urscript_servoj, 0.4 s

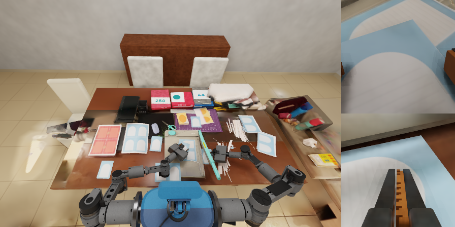R joints -25 21 -84 -27 -47 84, 427 -313 19, 30 81 -50, 94 -35 0, 0. L joints 30 98 -71 -11 46 -62, 462 -105 61, 64 -55 -53, -66 -75 -1, 66. Camera -64 48 1156, 63 -3 -78, -2 -100 3
servoj([-0.4345, 0.3709, -1.4662, -0.4689, -0.8202, 1.4685]) # right
rq_move(255) # right
servoj([0.5189, 1.7119, -1.2411, -0.2006, 0.7961, -1.0889]) # left
rq_move(6) # left

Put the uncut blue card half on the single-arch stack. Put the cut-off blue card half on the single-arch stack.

servoj([-0.4667, 0.2944, -1.5488, -0.4430, -0.8100, 1.4207]) # right
servoj([0.4272, 1.6411, -1.2051, -0.4750, 0.6296, -0.8462]) # left
rq_move(5) # left
